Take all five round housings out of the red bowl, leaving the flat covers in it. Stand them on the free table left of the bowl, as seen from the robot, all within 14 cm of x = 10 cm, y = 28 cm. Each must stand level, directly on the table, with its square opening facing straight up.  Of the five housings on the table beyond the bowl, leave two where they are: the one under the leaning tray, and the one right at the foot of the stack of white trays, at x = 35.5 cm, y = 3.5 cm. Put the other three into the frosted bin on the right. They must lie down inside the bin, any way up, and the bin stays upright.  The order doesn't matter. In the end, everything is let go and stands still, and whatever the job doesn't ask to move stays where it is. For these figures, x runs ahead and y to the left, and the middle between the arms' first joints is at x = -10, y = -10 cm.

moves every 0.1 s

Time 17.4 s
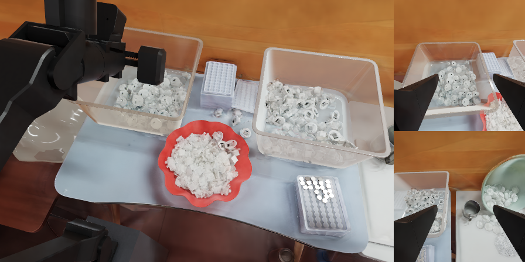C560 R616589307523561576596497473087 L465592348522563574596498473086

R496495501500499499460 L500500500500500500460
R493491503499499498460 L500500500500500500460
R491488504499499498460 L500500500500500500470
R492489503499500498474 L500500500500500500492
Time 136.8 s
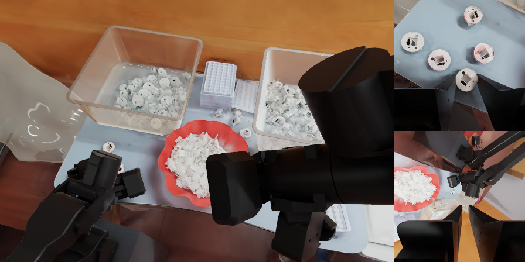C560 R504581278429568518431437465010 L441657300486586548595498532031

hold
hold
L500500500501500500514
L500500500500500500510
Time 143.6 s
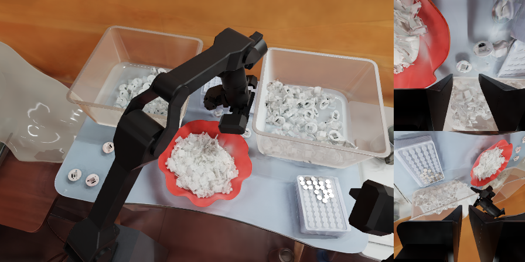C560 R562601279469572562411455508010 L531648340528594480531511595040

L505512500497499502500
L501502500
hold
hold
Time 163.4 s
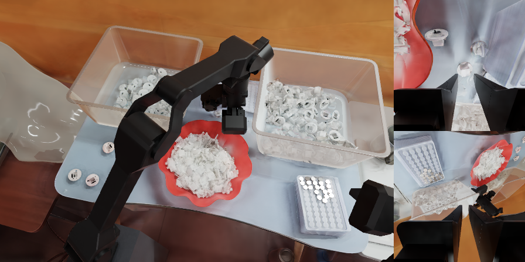C560 R562601279469572562411455508010 L524652350506600508505492600025

L501498501
hold
hold
hold
L501505501
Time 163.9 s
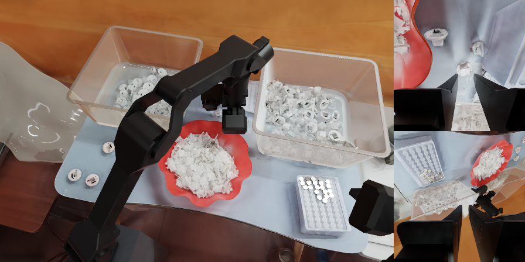C560 R562601279469572562411455508010 L524652350506599508505491599025

L502511502501500500500
L501514503
L501515503
L500514503
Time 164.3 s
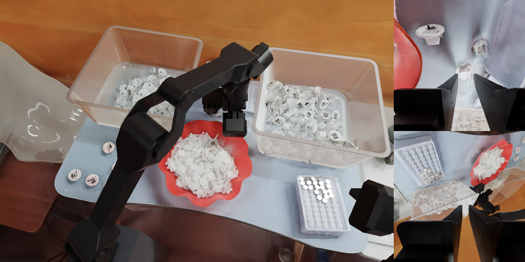C560 R562601279469572562411455508010 L525657351506599509505491599025

L500512502
L500506501500500500495
L500502500500500500495
L500501500500500501495
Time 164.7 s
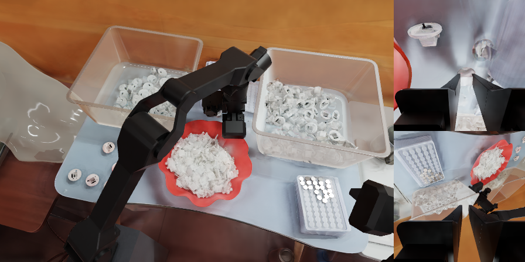C560 R562601279469572562411455508010 L525659351506599509505491599018

L500500500500500500495
L500500500500500500495
L499500500500500500495
L499500501500500500495
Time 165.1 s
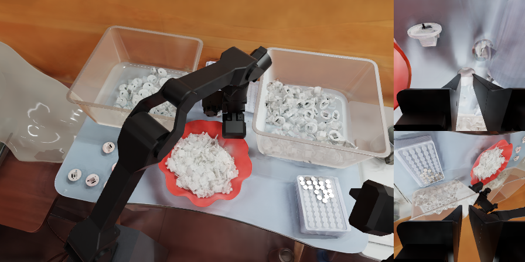C560 R562601279469572562411455508010 L524659351506599509505491599016

L500501500500500500495
L500487500500500500507
L499475499
L495467496505505499500
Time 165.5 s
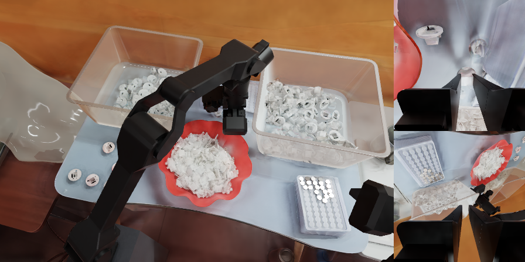C560 R562601279469572562411455508010 L524653351506599510506490599016

L489465493509511499500
L486465492511514499500
L486465492511513499500
L486465491511513499500
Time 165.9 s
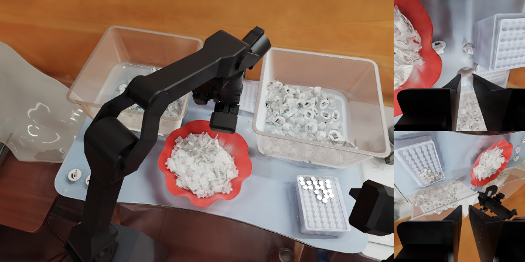C560 R562601279469572562411455508010 L519639348511597522523476594016

L486465491510513499500
L486465491510514499500
L486465491511514498500
L486466492511513498500
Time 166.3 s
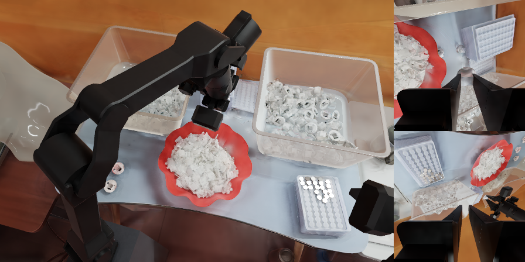C560 R562601279469572562411455508010 L514624345519593533540462583016

L486465492511513499500
L492479495512529509500
L497493498514544519500
L500500500509531514500
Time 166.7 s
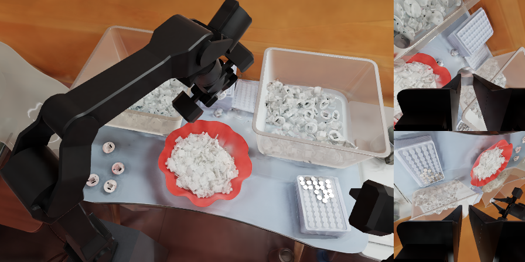C560 R562601279469572562411455508010 L511617344524590538575459552016

L500500500503510504500
hold
hold
hold
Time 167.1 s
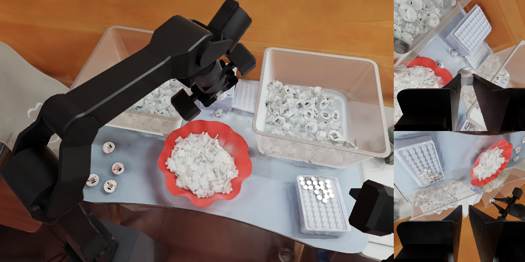C560 R562601279469572562411455508010 L511617343524590537577459549016

hold
L512499502502504500500
L545497506508514500500
L585494506516527498500
L612495499521535497500
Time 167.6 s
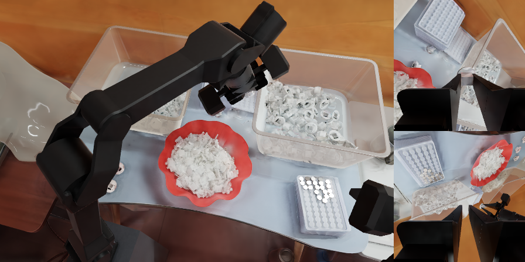C560 R562601279469572562411455508010 L528617345533585541584454529016

L618497487522535497500
L603499477519529497500
L566499480513519497500
L527500492506508499500
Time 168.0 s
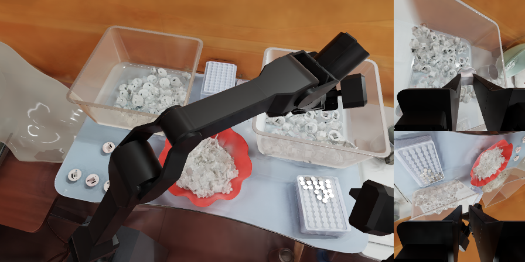C560 R562601279469572562411455508010 L569618337555572542583449479016

L505499500
hold
hold
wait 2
L504508502501502501500
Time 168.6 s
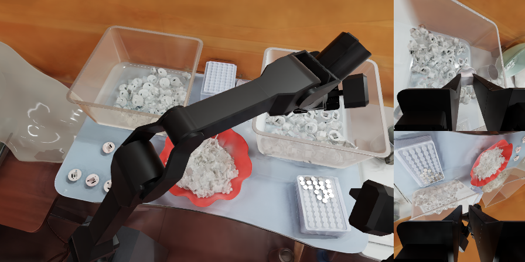C560 R562601279469572562411455508010 L569618338555572542583449479016

L514529507503506505500
L524551511506512509500
L527566512507516512500
L523563510507515511500
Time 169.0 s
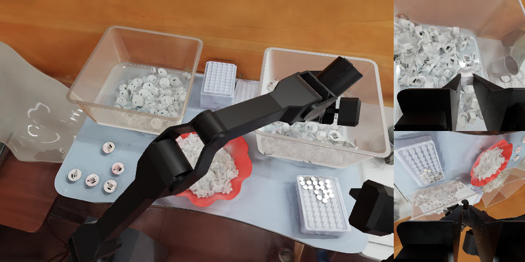C560 R562601279469572562411455508010 L577639341553576539584462461016

L514544506505510507500
L506519502502505503500
L502502501
L501498500
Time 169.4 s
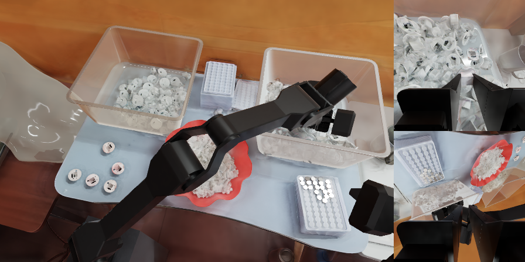C560 R562601279469572562411455508010 L579646343552577537583466455016

hold
hold
hold
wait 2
L500501501500500500514
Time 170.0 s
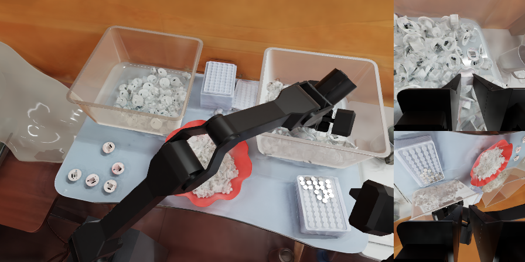C560 R562601279469572562411455508010 L579646343552577537583466455018

L499500500500500500510
hold
hold
hold
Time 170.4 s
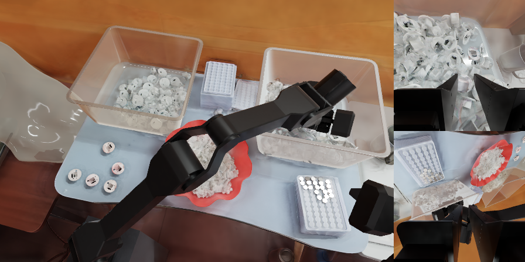C560 R562601279469572562411455508010 L579647342552577537583466455025

hold
hold
hold
L492478503507501504488
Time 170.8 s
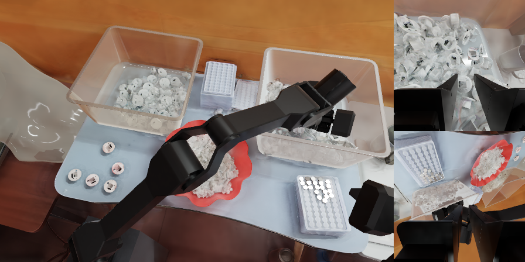C560 R562601279469572562411455508010 L579646343551577537583467454020

L483457503514503508488
L478444505518504510485
L478444505518505510490
L475450496515509509500
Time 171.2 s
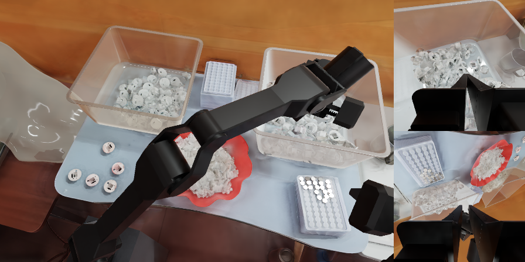C560 R562601279469572562411455508010 L571625344546573551581489443000

L473451488513513507500
L471453485511515506500
L471454485511515506500
L472454484511515506500
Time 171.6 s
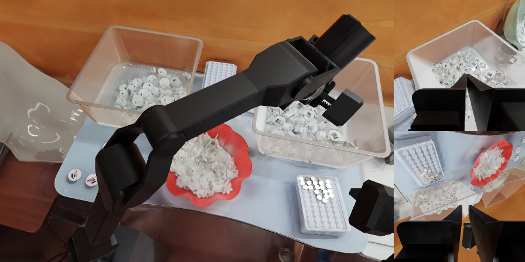C560 R562601279469572562411455508010 L562607340551569552569503428000

L472453483511515506500
L472453483511516506500
L472454484511516506500
L472453485512515506500
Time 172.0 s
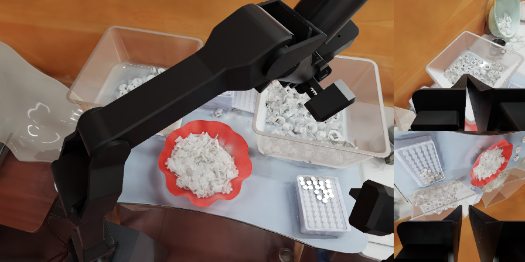C560 R562601279469572562411455508010 L551588334557565549551519416000

L471453484512515506500
L483471490507509503500
L494491497502503501500
L501502500
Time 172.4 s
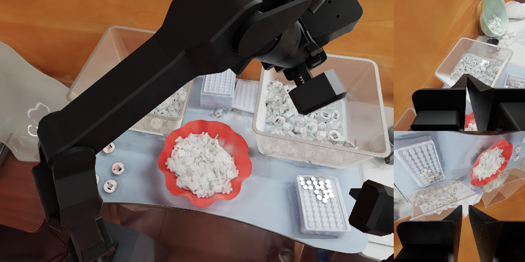C560 R562601279469572562411455508010 L544575330562563547537529412000

L500502501
hold
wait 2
L500513506498500504500
L496545519494502514500
